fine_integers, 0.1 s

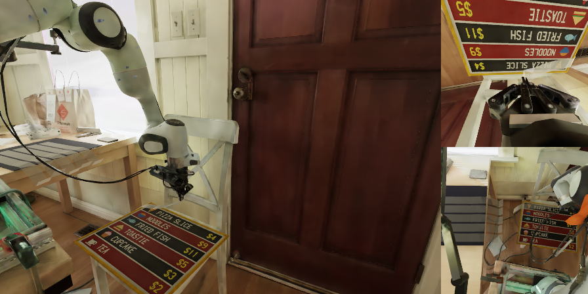R 571 -63 -158, 12 11 -99, -6 99 10, 2. Camera -20 -708 325, 77 57 -29, 59 -81 -1
57059,-6333,-15800,-885,30153,1576,170

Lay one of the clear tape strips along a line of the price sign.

57791,-9397,-19823,-916,29976,1136,8
